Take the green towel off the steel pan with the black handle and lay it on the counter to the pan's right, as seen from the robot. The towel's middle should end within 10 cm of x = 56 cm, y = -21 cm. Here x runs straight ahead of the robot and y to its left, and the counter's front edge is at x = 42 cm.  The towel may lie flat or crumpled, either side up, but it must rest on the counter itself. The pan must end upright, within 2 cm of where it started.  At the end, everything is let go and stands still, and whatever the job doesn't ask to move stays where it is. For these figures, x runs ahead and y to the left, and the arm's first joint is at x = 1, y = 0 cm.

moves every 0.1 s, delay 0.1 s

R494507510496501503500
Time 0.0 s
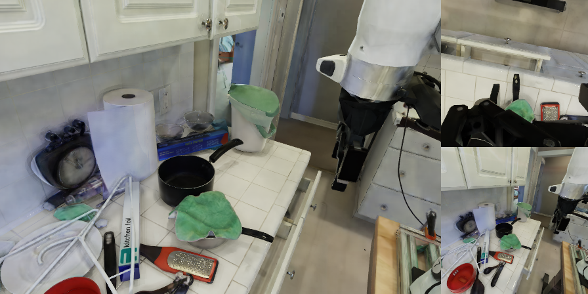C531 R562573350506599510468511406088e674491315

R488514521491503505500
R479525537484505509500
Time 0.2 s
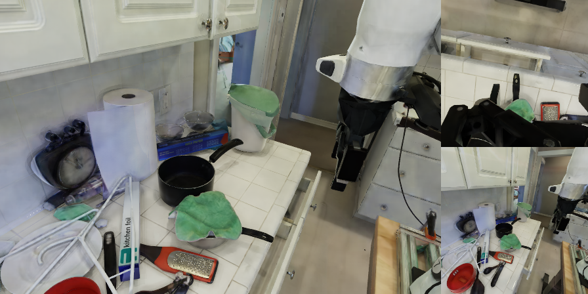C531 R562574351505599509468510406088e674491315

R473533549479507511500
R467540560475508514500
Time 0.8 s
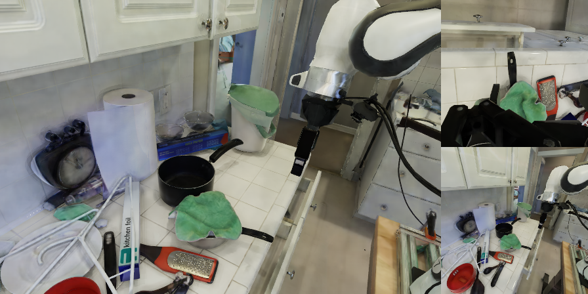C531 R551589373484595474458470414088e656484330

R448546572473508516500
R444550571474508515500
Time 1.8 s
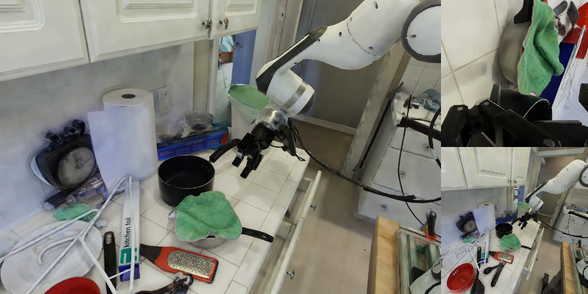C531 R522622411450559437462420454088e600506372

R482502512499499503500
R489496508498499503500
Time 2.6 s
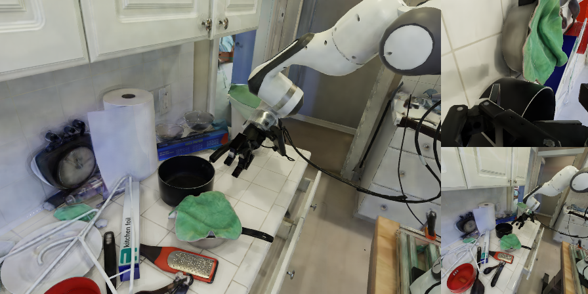C531 R517624415450558436465418455088e597511376

hold
hold
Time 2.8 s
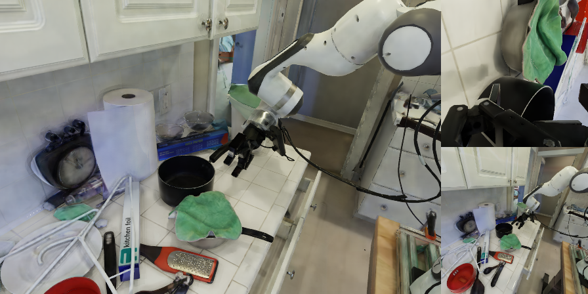C531 R517624415449557435465418455088e597511376

hold
hold
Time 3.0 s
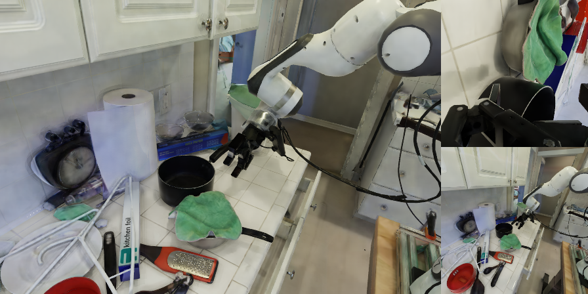C531 R517624415449557435465418455088e596512376

hold
R497503492
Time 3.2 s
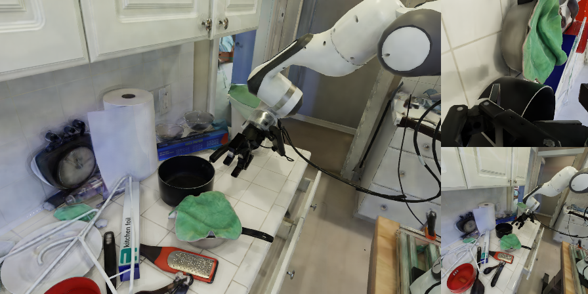C531 R517624415449557435465418455088e596512376

R493507485
R489513478
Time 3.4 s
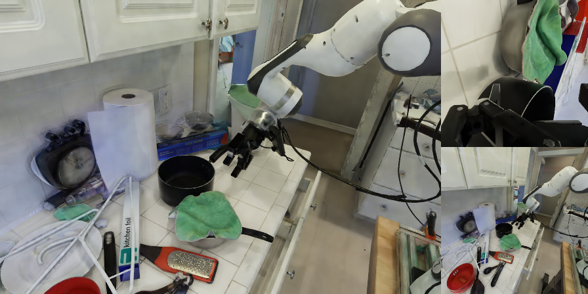C531 R516624415449557435465418455088e596512376

R487518474
R489520475
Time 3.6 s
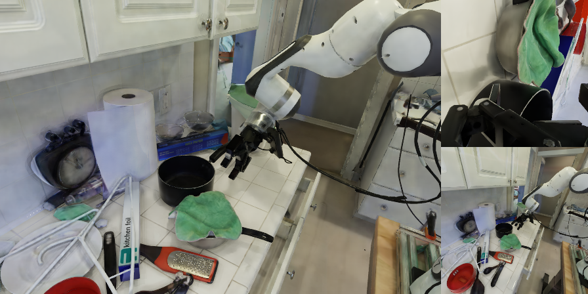C531 R514625412450556434466417456088e596512376

R491519479503501499500
R494516484503501500500
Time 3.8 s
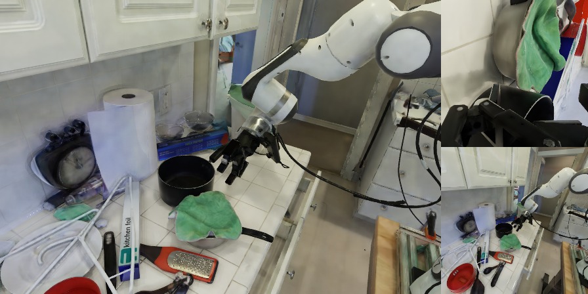C531 R512627408450555433465417457088e594513375

R496514488503501500500
R498512491503501500500
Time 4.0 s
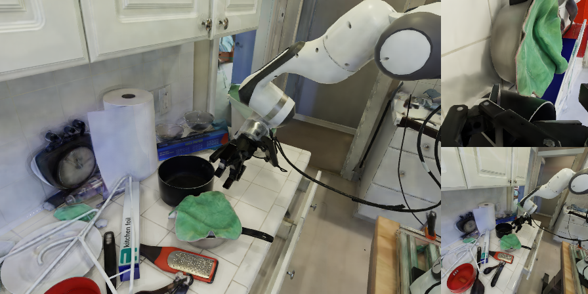C531 R510629406450555433465417457088e593513375

R500511493504501500500
R500511493504501500500
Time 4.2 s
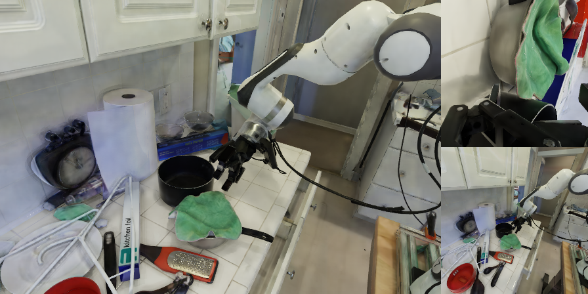C531 R509630404450555433465416458088e593514374

R499510492504501500500
R499511491504500500500
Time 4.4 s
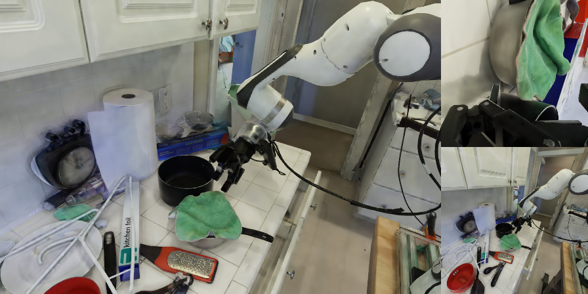C531 R509631404450555433464417458088e593514374

R499511492504500500500
R501510494504500500500
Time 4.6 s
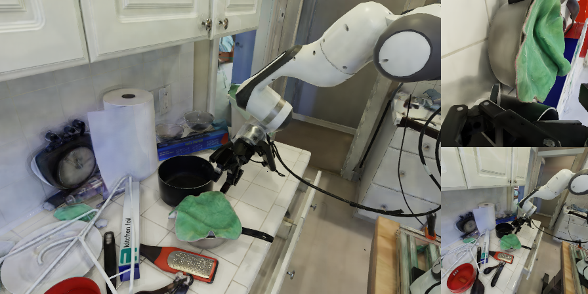C531 R508631403450555433464417458088e592514374

R502508497504500500500
R503507498504500501500
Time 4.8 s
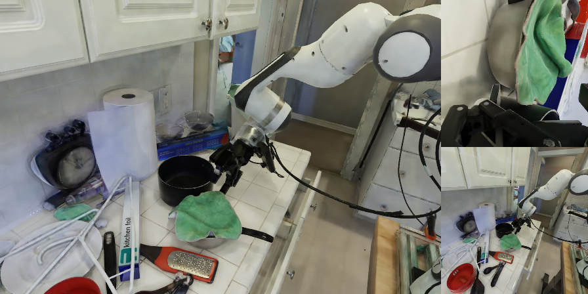C531 R508632402450555433464417458088e592514374

R504506499504501501500
R504506499504501501500
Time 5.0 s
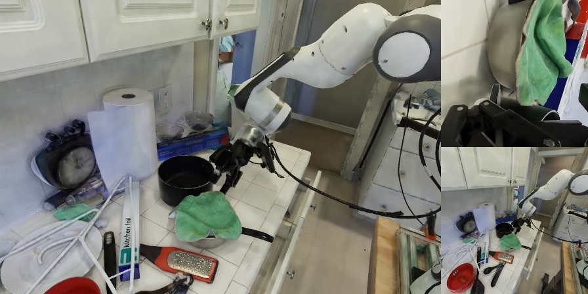C531 R508632402450555434464417458088e592514374

R504505498503500500500
R503501497
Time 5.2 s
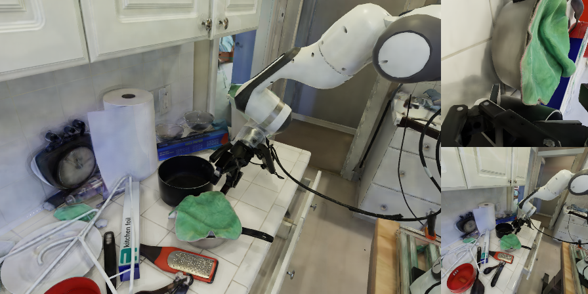C531 R508634402449556435464417457088e592514374

R502498498
R501497499
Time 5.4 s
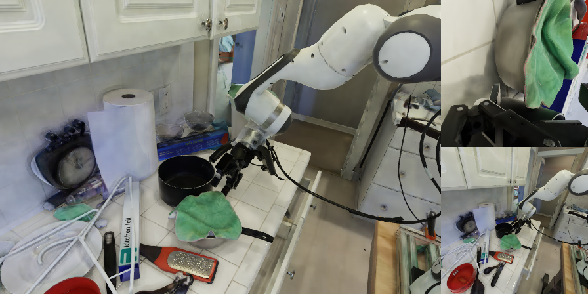C531 R508635402449557435464418456088e592514373

R502496500
R502496500
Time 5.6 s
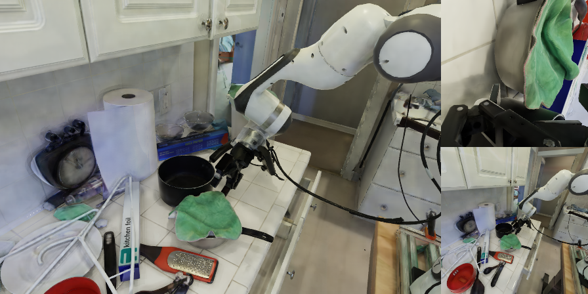C531 R508634402449557435465418455088e592514373

R502497500
hold
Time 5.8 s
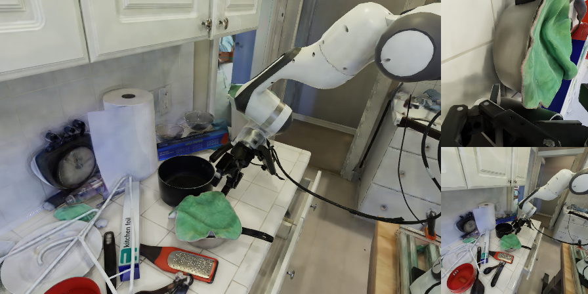C531 R508634401449557435465418455088e592513373

hold
hold
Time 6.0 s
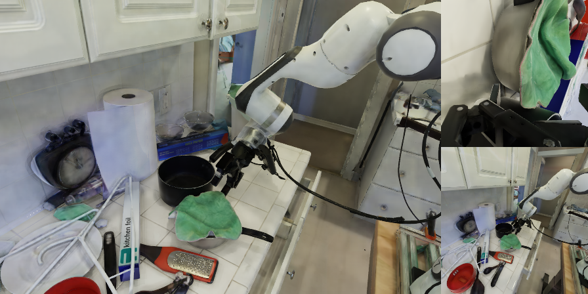C531 R508633402449557436465418455088e592513373

hold
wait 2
R500501500500500500460
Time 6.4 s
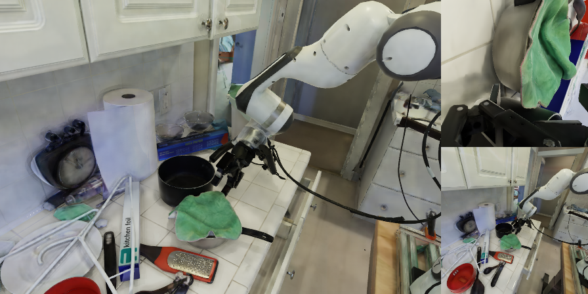C531 R509633402449557436465418455088e592513373

R500501500500500500460
R500501500500500500460
